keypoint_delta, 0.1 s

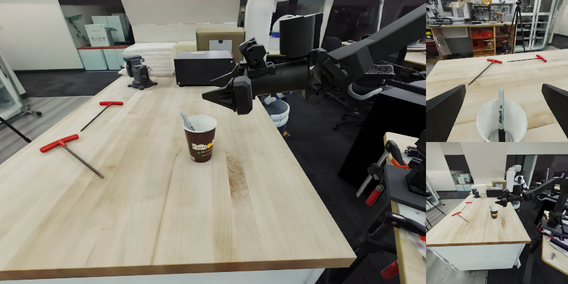R -4 139 417, -96 19 18, 18 0 98, 86. Camera 334, -1 56 83, 100 1 0

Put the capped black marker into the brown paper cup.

R512491498500501500500500500
